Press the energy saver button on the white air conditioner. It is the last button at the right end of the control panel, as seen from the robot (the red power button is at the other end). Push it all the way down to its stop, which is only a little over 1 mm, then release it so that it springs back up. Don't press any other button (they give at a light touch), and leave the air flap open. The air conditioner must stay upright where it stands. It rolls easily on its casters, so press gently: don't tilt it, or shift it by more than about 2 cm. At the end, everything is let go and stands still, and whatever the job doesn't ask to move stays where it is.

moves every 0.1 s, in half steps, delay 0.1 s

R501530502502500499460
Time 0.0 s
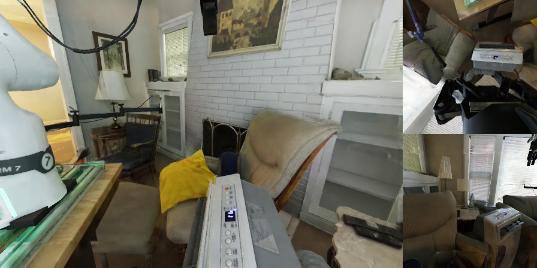C515 R508481308505597477511522597087e384409338

R504560502503500497460
R505586503505500496460
R504600502506502495460
R504602502508502494460
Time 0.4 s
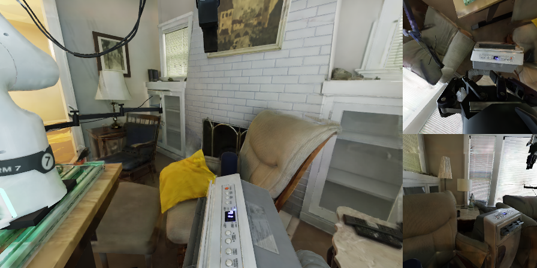C515 R508488309506597478510521597062e385409338

R503600503508502494460
R504598505508504494460
R504598505509504492460
R505596506509504492469
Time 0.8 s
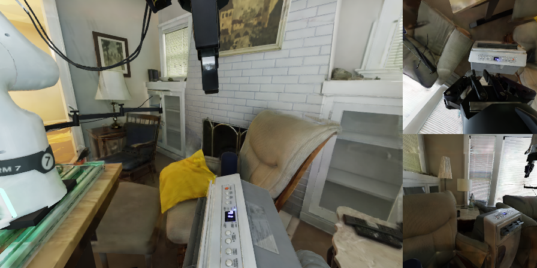C515 R509503309507598480510519598026e388408337

R505596503509504492478
R507598505509504492487
R507596505509504492500
R508598504508504494500
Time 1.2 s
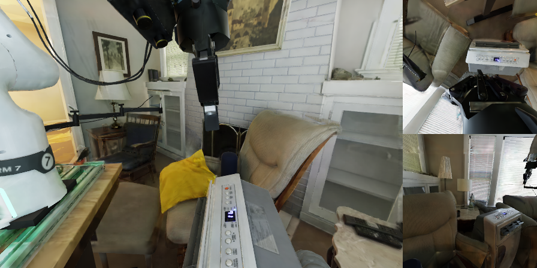C515 R510518309510598484510515598000e393408337

R507598502508504494500
R508596501508504494500
R508598501509504495500
R510598499509504495500
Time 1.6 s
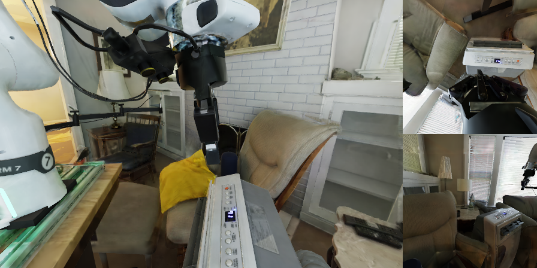C515 R511533310513598487511512599000e402408335

R512598498508504494500
R514598498508502494500
R513598497508500494500
R513598497506498495500
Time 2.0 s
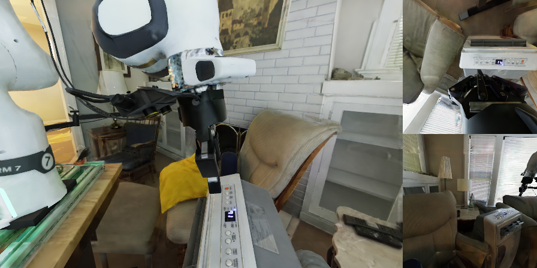C515 R512545310515598490513508599000e412410334

R515598496506498495500
R516598494506498495500
R517594496505498496500
R518570493
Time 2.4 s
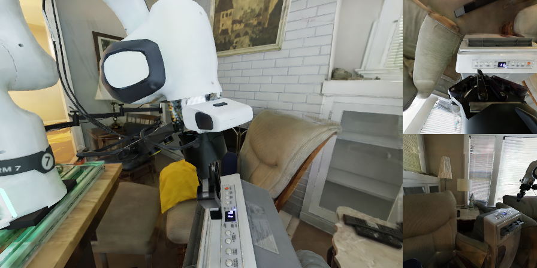C515 R513562311517598494514504599000e427415333

R521558491502498496500
R522548489
R521542491503498495500
R519538492
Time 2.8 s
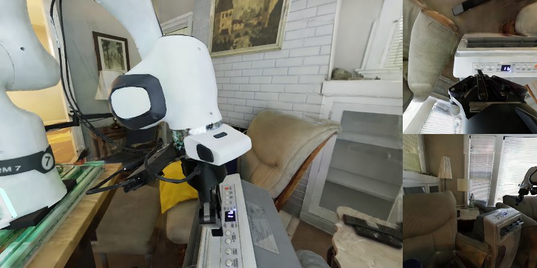C515 R514571311518598495514503599000e436419331

R519532492
R518526490
R518522493
R515520493503498497500
